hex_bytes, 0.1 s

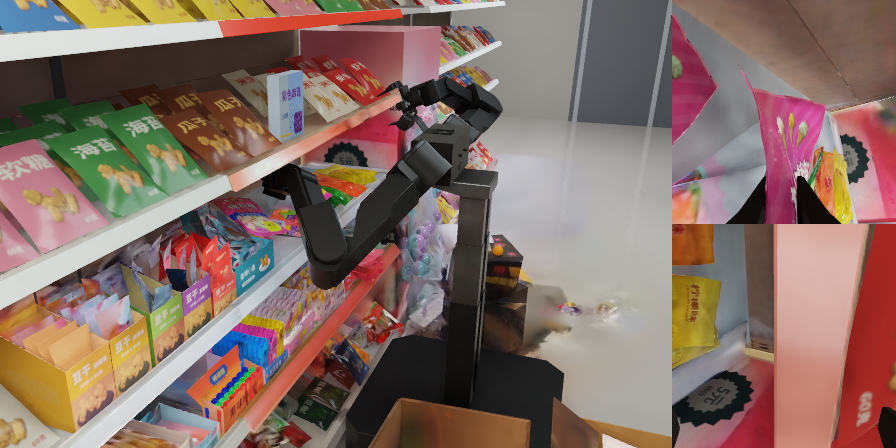R 168 362 2116, -85 40 35, -38 -92 12, 99. L -188 499 1731, -37 29 89, 29 -87 40, 13. Camera 644, 0 34 94, 100 0 0

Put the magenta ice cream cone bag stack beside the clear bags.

80080080080080080001E7BA7DD83380186E78AFFF
